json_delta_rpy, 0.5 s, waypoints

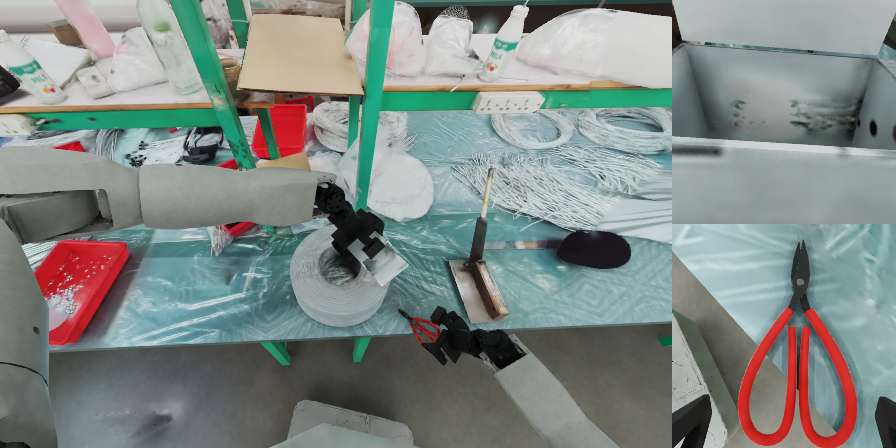R 407 -173 38, 28 50 -82, 87 -50 -1, 90. L 518 61 277, 0 -51 -86, -71 61 -36, 83. Base. Head 12 54. Camera 147 71 886, 57 12 -81, 20 -98 0

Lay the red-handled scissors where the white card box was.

{"right": {"position": {"x": 1.8, "y": 1.1, "z": -21.8}, "rotation": {"roll": 0.0, "pitch": -0.1, "yaw": 0.0}, "grip": 0.97}, "left": {"position": {"x": 0.2, "y": 0.3, "z": 0.1}, "grip": 0.89}, "base": {"forward": -0.1, "left": 0.0, "turn_left": 0.0}}
